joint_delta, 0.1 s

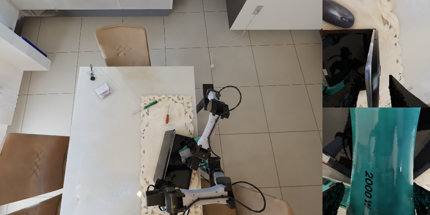R joints 68 127 105 -71 3 40, 161 112 58, 3 -6 -100, 46 -89 7, 93. L joints 5 104 109 -85 5 -70, 365 290 221, 18 -7 -98, 95 -26 19, 42. Camera 362 95 1143, 0 -24 -97, -100 0 0

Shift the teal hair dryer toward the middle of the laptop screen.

R497499482526513492501 L496509496498490489498
